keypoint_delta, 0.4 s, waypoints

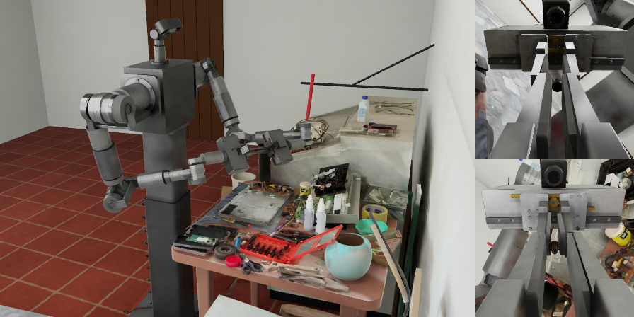R 69 643 1851, 78 9 62, 35 76 -55, 11. L 88 644 1866, -77 -9 -63, -35 -76 54, 5. Camera 917, 0 34 94, 100 0 0

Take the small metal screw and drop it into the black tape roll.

R500500500504508494496492506 L499500499502505498499498504
